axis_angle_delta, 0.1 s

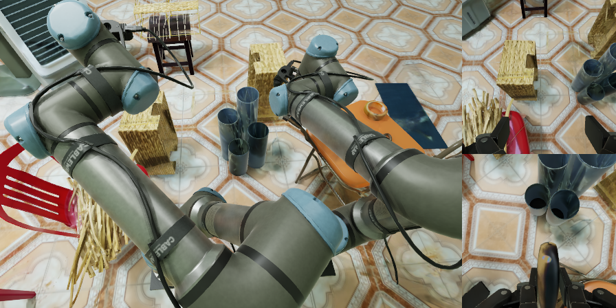R 441 -206 581, 14 11 -98, 79 -61 4, 28. L 377 278 801, 51 1 -86, 1 -100 -1, 88. Camera -189 47 1292, 55 -4 -83, -7 -100 0

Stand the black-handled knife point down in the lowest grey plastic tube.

right position: 2.4 3.5 -0.7; rotation: 0.48 -0.54 -0.69 16.7; gripper: 0.0
